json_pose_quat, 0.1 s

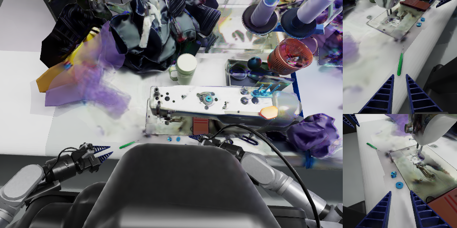R 251 -88 62, 34 81 -48, 92 -39 0, 38. L 195 257 81, 46 -66 -59, -82 -57 0, 25. Camera 120 -15 865, 30 1 -95, 4 -100 0
{"right": {"position": [0.251, -0.088, 0.062], "rotation": [0.282, -0.717, -0.476, -0.423], "gripper": 0.038}, "left": {"position": [0.195, 0.257, 0.081], "rotation": [0.210, 0.790, -0.413, 0.402], "gripper": 0.025}}

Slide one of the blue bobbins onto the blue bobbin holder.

{"right": {"position": [0.252, -0.078, 0.052], "rotation": [0.283, -0.717, -0.477, -0.423], "gripper": 0.037}, "left": {"gripper": 0.026}}
